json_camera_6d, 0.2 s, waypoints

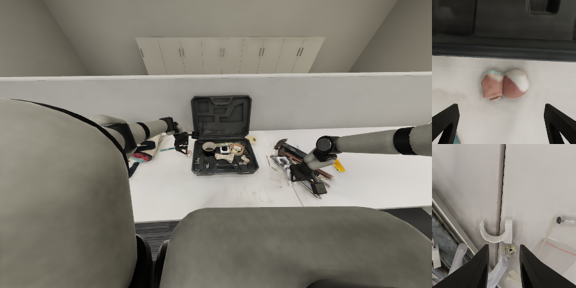R 396 178 604, 0 71 71, -99 9 -8, 26. L -187 28 755, 17 68 72, 9 71 -70, 73. Base. Camera 607, 0 -71 -71
{"right": {"position": [0.396, 0.178, 0.604], "rotation": [0.118, 0.703, -0.702, -0.993, 0.086, -0.081], "gripper": 0.026}, "left": {"position": [-0.187, 0.028, 0.755], "rotation": [0.983, -0.176, -0.060, 0.085, 0.713, -0.696], "gripper": 0.073}, "base": [0.000, 0.000, 0.000]}

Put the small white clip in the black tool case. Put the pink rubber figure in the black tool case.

{"right": {"position": [0.396, 0.179, 0.604], "rotation": [0.116, 0.705, -0.700, -0.993, 0.083, -0.081], "gripper": 0.025}, "left": {"position": [-0.187, 0.028, 0.755], "rotation": [0.983, -0.175, -0.060, 0.084, 0.713, -0.697], "gripper": 0.073}, "base": [0.000, 0.000, 0.000]}
